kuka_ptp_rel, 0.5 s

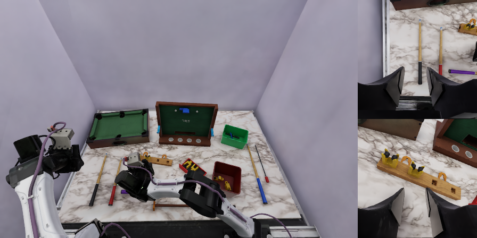R joints 71 136 95 2 64 16, 316 152 52, 96 2 -29, 12 -94 33, 43. L joints 35 61 66 -55 24 25, 240 410 223, 70 2 -71, 3 -100 0, 41. Camera -96 -5 840, 68 -2 -73, -2 -100 1

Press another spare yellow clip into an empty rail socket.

R: PTP_REL {A1 -3.17, A2 -10.57, A3 -10.65, A4 -2.71, A5 -11.89, A6 -10.83}
R: GRIP(38.2)
L: GRIP(41.8)
